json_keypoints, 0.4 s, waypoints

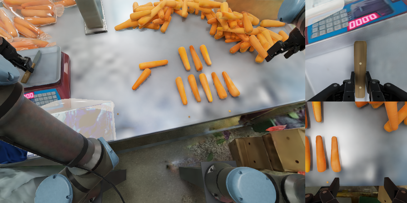R 492 -561 218, -2 0 -100, 17 -99 0, 87. L 529 599 136, 0 0 -100, 12 99 0, 23. Camera 76 1 752, 39 -1 -92, -3 -100 0
{"right": {"points": [494.1, -560.6, 338.0, 482.6, -507.8, 218.1, 500.6, -613.8, 217.9]}, "left": {"points": [529.6, 599.5, 255.6, 531.7, 620.2, 135.5, 526.5, 577.9, 135.7]}}

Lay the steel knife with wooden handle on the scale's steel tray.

{"right": {"points": [494.0, -560.8, 338.2, 482.5, -507.8, 218.4, 500.5, -613.9, 218.0]}, "left": {"points": [530.0, 597.7, 247.4, 533.7, 631.9, 127.3, 525.2, 562.7, 127.6]}}
